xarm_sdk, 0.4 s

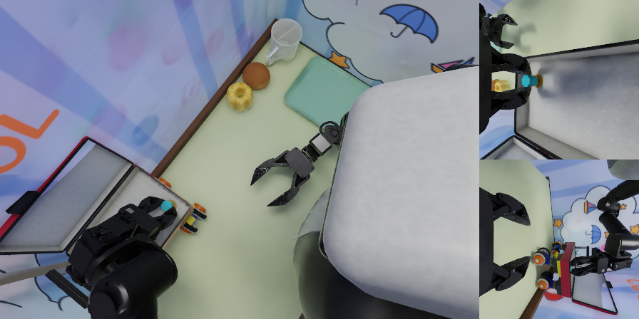R 189 2 99, 28 95 -17, 96 -28 0, 69. L 366 169 166, 2 -40 -92, 100 2 1, 26. Camera 200 85 871, 12 -17 -98, -82 -58 0
right.set_servo_cartesian([188.6, 2.3, 98.9, -179.1, -80.4, 72.7])
right.set_gripper_position(638)
left.set_servo_cartesian([366.5, 169.0, 166.1, 179.5, 23.6, 91.1])
left.set_gripper_position(236)

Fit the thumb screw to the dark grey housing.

right.set_servo_cartesian([188.7, 2.1, 98.8, -179.4, -80.4, 73.1])
right.set_gripper_position(648)
left.set_servo_cartesian([366.2, 168.8, 164.1, 179.5, 23.7, 91.1])
left.set_gripper_position(206)
